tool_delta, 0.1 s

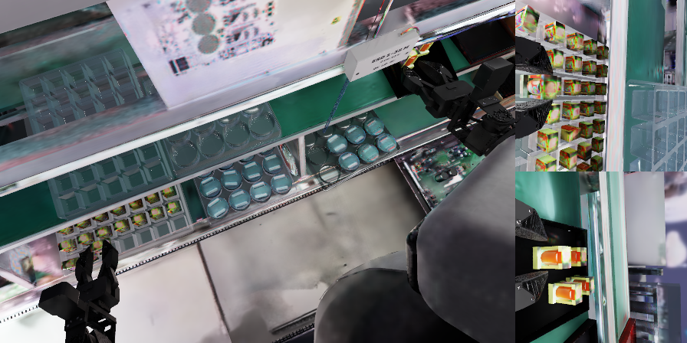R 396 636 482, -28 34 90, 95 -1 30, 40. L -397 757 42, -34 51 79, 92 -1 40, 31. Camera 852, 0 95 30, 100 0 0

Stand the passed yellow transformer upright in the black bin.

R503500493500500500501 L507498496500500501488
